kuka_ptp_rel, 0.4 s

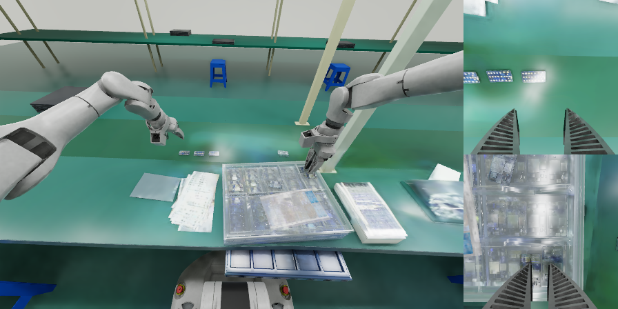R joints 64 -45 -148 -85 37 -16 53, 534 -338 101, 0 0 -100, 100 6 0, 24. L joints -4 49 48 -80 79 -60 -43, 701 306 139, 53 0 -85, 0 100 0, 71. Base. Camera 52 25 651, 72 -1 -70, 0 -100 2

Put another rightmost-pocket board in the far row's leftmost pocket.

R: PTP_REL {A1 -0.57, A2 0.12, A3 0.14, A4 0.61, A5 -0.53, A6 0.76, A7 -0.15}
R: GRIP(23.3)
L: GRIP(71.0)
